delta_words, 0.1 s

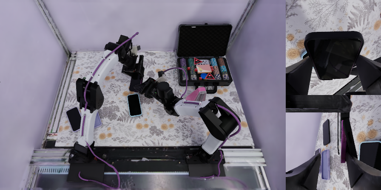R -32 806 511, -65 23 72, 52 83 21, 46. L -43 803 602, 51 84 18, 84 -44 -33, 75. Camera 965, -1 87 50, 100 1 0

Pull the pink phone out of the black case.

R right 1 down 10 away 4 tipaway 0 close 14 L right 0 tipaway 0 close 41
